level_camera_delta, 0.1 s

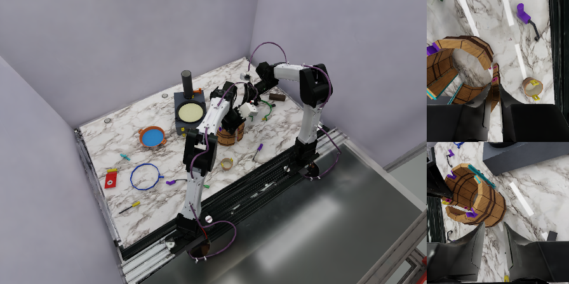R 151 822 736, -85 40 -34, -17 40 90, 34. L 93 822 582, 49 87 7, 28 -8 -96, 11. Camera 940, 0 85 53, 100 0 0

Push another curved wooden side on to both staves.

R500500500500500500501 L508502505500501499489
